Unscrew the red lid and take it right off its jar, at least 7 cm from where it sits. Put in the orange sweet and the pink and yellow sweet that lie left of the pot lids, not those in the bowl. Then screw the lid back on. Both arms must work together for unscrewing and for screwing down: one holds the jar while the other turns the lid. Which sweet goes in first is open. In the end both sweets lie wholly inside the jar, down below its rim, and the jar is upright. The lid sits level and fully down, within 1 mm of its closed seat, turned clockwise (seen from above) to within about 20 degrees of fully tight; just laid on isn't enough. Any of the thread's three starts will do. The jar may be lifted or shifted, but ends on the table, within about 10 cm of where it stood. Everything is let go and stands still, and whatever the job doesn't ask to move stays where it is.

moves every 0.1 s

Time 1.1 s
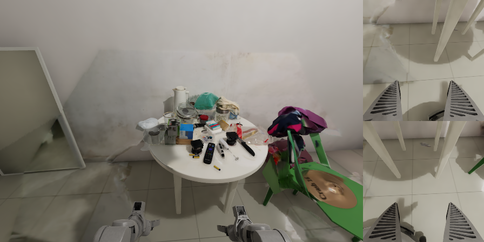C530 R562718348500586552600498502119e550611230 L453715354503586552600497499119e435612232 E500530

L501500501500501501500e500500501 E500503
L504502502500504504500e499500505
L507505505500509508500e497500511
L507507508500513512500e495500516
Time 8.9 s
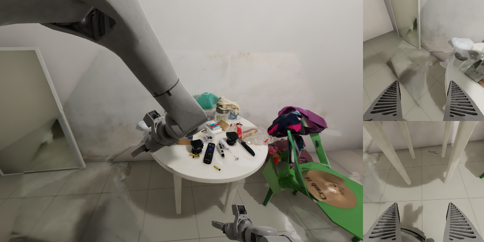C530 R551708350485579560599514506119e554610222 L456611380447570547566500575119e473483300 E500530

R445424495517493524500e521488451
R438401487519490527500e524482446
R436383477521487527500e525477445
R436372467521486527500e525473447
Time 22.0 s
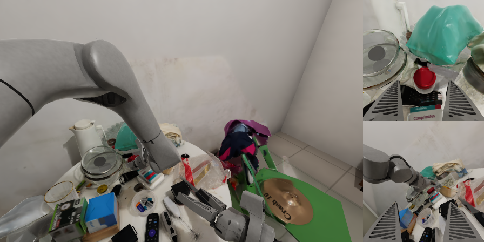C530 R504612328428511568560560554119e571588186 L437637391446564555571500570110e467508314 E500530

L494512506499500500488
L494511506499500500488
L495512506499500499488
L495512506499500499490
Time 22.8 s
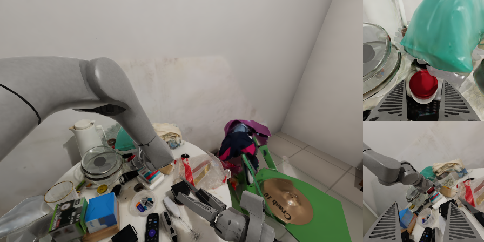C530 R504612328428511568560560554119e571588186 L432644398446564555571500570088e465515316 E500530

L496510503
L498507501
L499504499
L500503498499500500494
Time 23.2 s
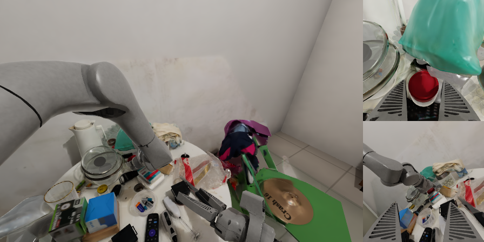C530 R504612328428511568560560554119e571588186 L431645399446564555571500570086e465516316 E500530

L501503498499500500494
L501502498500500500488
L501502498500501500488
L501502498500501500488
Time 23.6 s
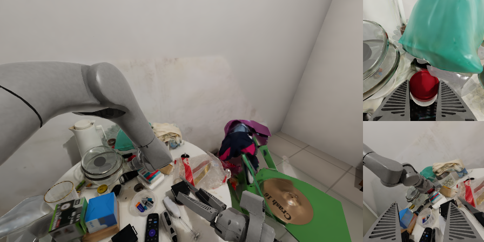C530 R504612328428511568560560554119e571588186 L431646399446564555571500570071e465517316 E500530

L501501499499500500488
L500501499499500500494
L500501499500500500488
L501501499500500500494
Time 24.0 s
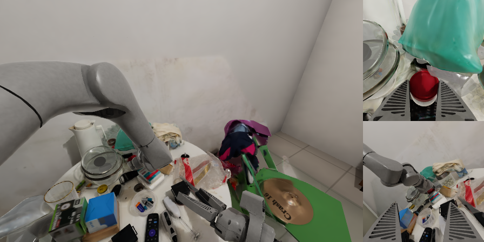C530 R504612328428511568560560554119e571588186 L431646399446564555571500570070e465517316 E500530

L500501499500500500494
L500499499500500500494
L500498499500500500504
L501494498
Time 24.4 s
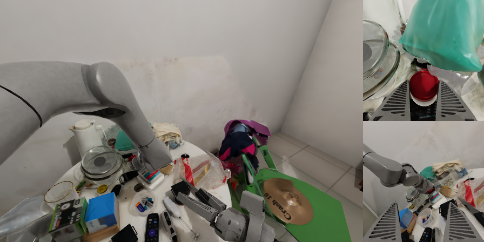C530 R504612328428511568560560554119e571588186 L431646398447564555572500570070e465516316 E500530

L501490497
L502486498
L501484498
L501487495
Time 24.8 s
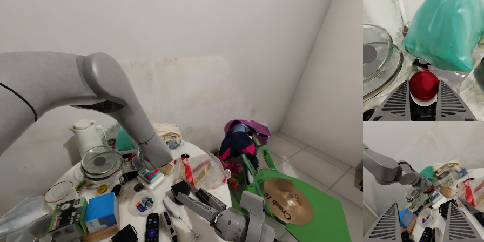C530 R504612328428511568560560554119e571588186 L432642396447565554572501570070e465512316 E500530

L502490492
L503491490
L503490491
L503490491
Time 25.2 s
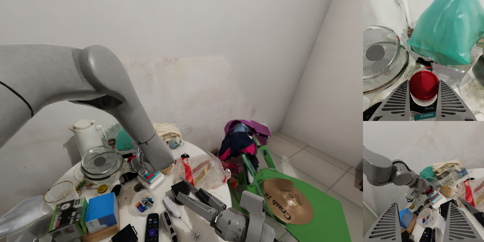C530 R504612328428511568560560554119e571588186 L433640391447565554572501570070e465509315 E500530

L504491491
L502493496
L501489499
L501485499
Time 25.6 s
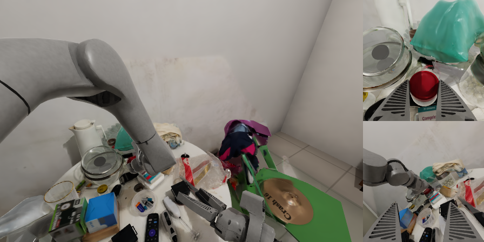C530 R504612328428511568560560554119e571588186 L434638388447565554572501570070e465507314 E500530

L500487500
L499487499
L500485498
L500487500
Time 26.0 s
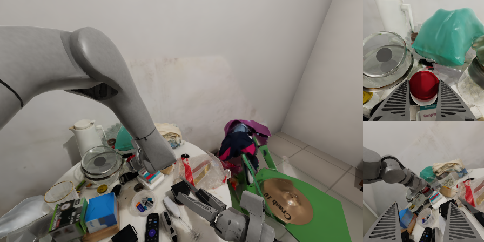C530 R504612328428511568560560554119e571588186 L435634386447565554572501569070e465503313 E500530

L500486500
L500484498
L500487499
L500487499
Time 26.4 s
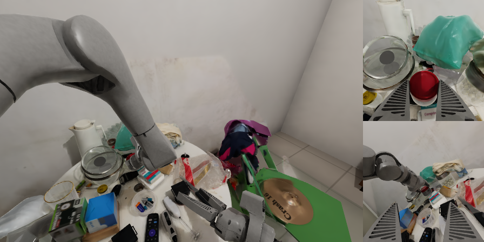C530 R504612328428511568560560554119e571588186 L435630385447565554572501570070e465499312 E500530

L500485498
L500487500
L499492502e504494496
L499496502e504497497
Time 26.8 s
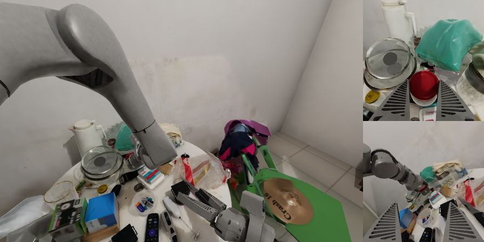C530 R504612328428511568560560554119e571588186 L435628384447565554571500570070e465497311 E500530

L500496504
L499496503
L499496503
L499497502
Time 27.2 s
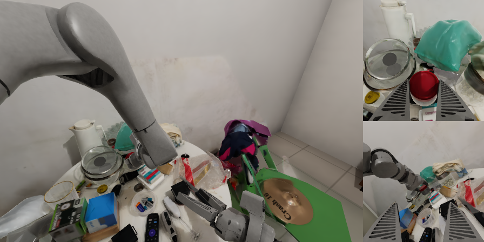C530 R504612328428511568560560554119e571588186 L435627384447565554572500570070e465496311 E500530

L499498502
hold
hold
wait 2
L503499496e503497498
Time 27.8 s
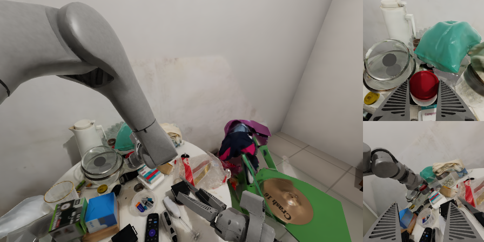C530 R504612328428511568560560554119e571588186 L435627384446564555571500570070e466496310 E500530

L511496486499502498500e509489492
L518491473499506498500e515479485
L517484465500507499500e519474479
L508479464500507501500e520474477
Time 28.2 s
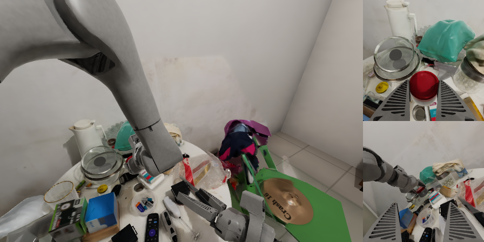C530 R504612328428511568560560554119e571588186 L440623373451566557575499566070e471489305 E500530

L501478471501506502500e518478478
L498483481501504502500e512486485
L500492493500503502500e506494493
L501498498
